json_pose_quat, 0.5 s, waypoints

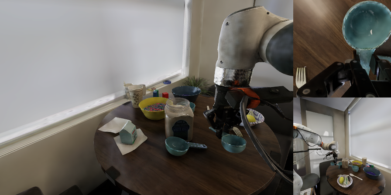R 419 194 86, 1 2 -100, 59 81 2, 22. Camera 293 622 393, 68 -62 -38, -70 -71 -8
{"arm": {"position": [0.419, 0.194, 0.086], "rotation": [0.003, 0.311, 0.950, 0.009], "gripper": 0.022}}

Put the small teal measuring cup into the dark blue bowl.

{"arm": {"position": [0.559, 0.064, 0.132], "rotation": [0.048, 0.204, 0.978, 0.005], "gripper": 0.000}}
